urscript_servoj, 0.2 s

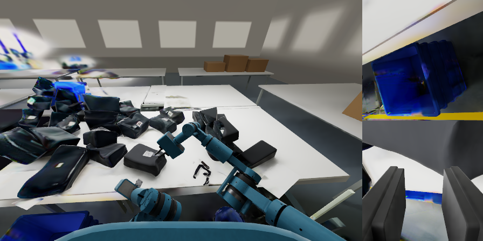R joints 155 -116 48 45 57 -72 -111, 533 138 171, 2 70 -72, -32 -67 -67, 19. L joints -89 -115 166 -114 77 142 6, 318 243 166, 40 53 -75, -23 -73 -64, 68. Torso joints 269. Base. Camera 56 2 744, 83 0 -56, 0 -100 0
servoj([2.7028, -2.0167, 0.8340, 0.7882, 0.9911, -1.2500, -1.9351]) # right
rq_move(187) # right
servoj([-1.5600, -2.0109, 2.8957, -1.9858, 1.3386, 2.4866, 0.1067]) # left
rq_move(13) # left
set_torso([0.269])
set_base([0.000, 0.000, 0.0000])

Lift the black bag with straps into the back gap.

rq_move(192) # right
rq_move(14) # left
set_base([0.010, 0.002, -0.0008])
